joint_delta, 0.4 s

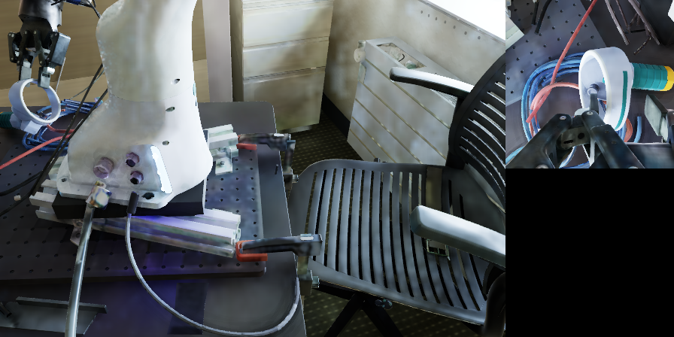R joints 71 32 50 -139 3 132 56, 243 282 67, -61 14 -78, 41 90 -17, 50. Camera -498 -116 460, 77 -3 -64, -3 -100 0

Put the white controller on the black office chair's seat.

R499495500492498505502450
